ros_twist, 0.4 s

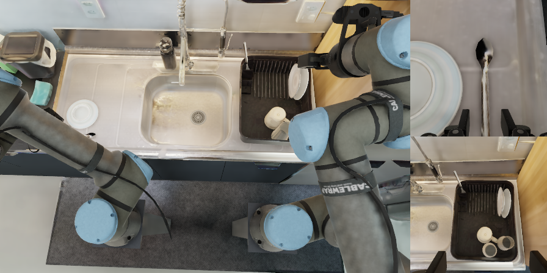R 380 -315 598, 46 1 -89, 0 -100 -1, 88. L 373 584 37, 2 -44 -90, -100 -3 0, 37. Camera -13 -42 1204, 31 2 -95, 3 -100 -1

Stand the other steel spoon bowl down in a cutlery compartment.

right_twist: {linear: {x: 0.000, y: 0.000, z: 0.000}, angular: {x: 0.00, y: 0.00, z: 0.00}}
right_gripper: {position: 0.088}
left_twist: {linear: {x: 0.000, y: -0.009, z: -0.015}, angular: {x: -0.07, y: -0.01, z: -0.01}}
left_gripper: {position: 0.038}
